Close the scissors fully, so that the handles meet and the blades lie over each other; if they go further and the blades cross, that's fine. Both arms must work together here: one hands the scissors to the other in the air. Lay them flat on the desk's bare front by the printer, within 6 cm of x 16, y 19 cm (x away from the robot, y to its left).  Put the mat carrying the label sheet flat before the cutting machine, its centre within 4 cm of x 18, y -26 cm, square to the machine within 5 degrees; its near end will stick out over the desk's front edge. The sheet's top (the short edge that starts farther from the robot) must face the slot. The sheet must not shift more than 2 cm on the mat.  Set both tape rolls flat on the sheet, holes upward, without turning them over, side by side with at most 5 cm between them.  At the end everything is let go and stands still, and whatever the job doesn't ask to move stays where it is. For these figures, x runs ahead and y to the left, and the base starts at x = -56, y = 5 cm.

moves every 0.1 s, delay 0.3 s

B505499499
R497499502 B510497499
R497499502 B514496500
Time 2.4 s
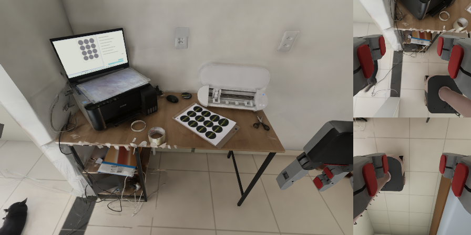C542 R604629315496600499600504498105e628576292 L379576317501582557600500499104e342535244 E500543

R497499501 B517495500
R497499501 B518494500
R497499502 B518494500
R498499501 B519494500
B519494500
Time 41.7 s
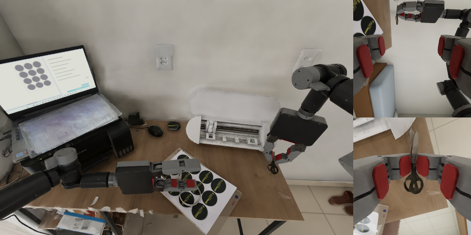C542 R611657358499600499590501457011e612557299 L521633324600499506499400500106e389607275 E500543

R499498498e510506498 L500497501
Re510508498
R500502501e510509498 L500503499e505496499
Re509507498 Le506492499
R500498499e509505498 L500497501
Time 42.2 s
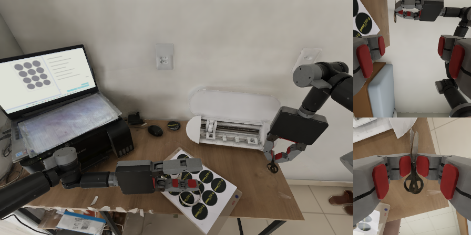C542 R611656358498600499590501457011e612556299 L521632323600499505499400500106e389607274 E500543

Re509507498
R501502501e509509498 L500503499e506496498
Re509506498 Le507492498
R500497500e509504498 L500496501
Re509506498
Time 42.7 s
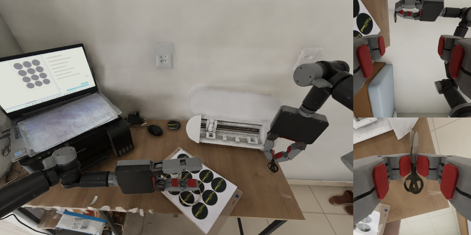C542 R615657359499600499590501457011e616557300 L524634325600499505499400500106e392608276 E500543

R494500497501503500500e516520497 L500503499
R488497492501506500500e520525495
R478491486500513500500
R468485479500519500500
R457482476501522500500 Le498504496
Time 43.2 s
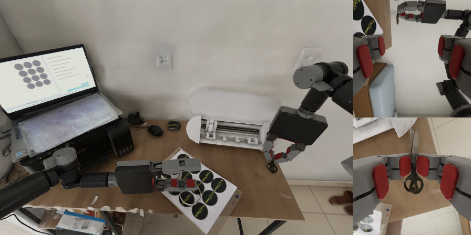C542 R609655357499600500589501454011e614560298 L520633324600500506500400500106e389607275 E500543

R452481474500525500500 Le498504496
R451480473499525500500 L508499501
R449480472500525500500 L515501501499499501500
R448480473501525501500 L528500501
R447479473500524501500 L538501501
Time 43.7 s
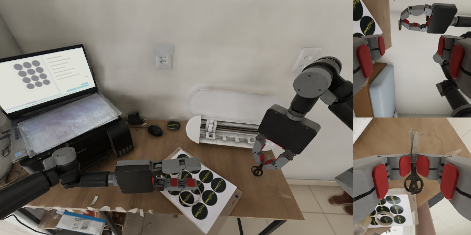C542 R592647346500600500565500424011e615569297 L520633325600500506500400500106e389607274 E500543

R452481474500522500500 L532500501
R458483477500520500500 L521499501
R470487484500513500500 L510500501
R481493491500507500500
R491496496500503500500
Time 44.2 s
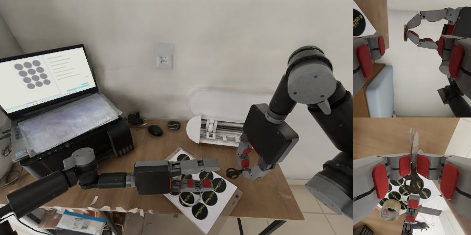C542 R564636330500600500516500401011e596572298 L536633324600500507500400501106e400607276 E500543

R497499499
R499500499
hold
hold
hold
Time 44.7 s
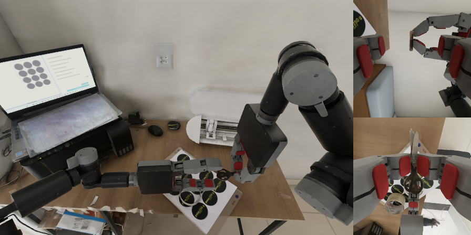C542 R557633327500600500506500400011e589571298 L537634325600500507500400501106e402606277 E500543

R499500500499500502500 L504499500500500500488
R499501500499500505500 L509499500500500500488
R500503500499500510500 L513500500500500500484
R500505500499500515500 L514500501500500500482
R500505500499501516500 L515499500500500500485
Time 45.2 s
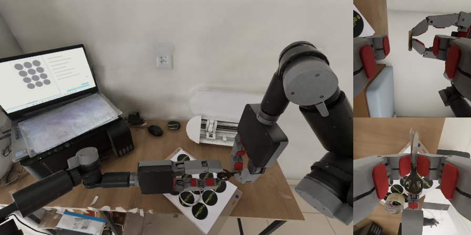C542 R557633326500600500507500400011e589572298 L538633324600500506500400501090e402606277 E500543

R500505500499500515500 L515498500500500500482
R501504500499500511500 L513499500500500500487
R501503500499501507500 L511499500500500500491
R500501501500500503500 L507499500500500500488
L504500500500500500482
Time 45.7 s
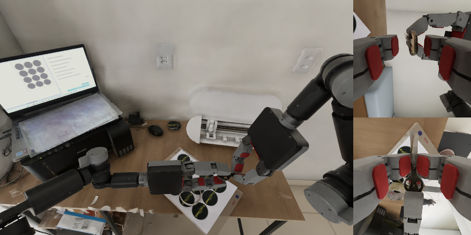C542 R557636326475597499507500400011e601581295 L545633325600500507500400501056e410605278 E500543

L503500500500500500492
L502500500
L502500500500500500496
L503499501500500500491
L502499500500500500506
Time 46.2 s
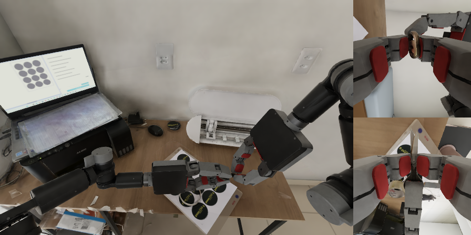C542 R557636326469595498506500400012e604584294 L549634325600501507500400502019e414604278 E500543

hold
hold
hold
hold
R500499500500500500540
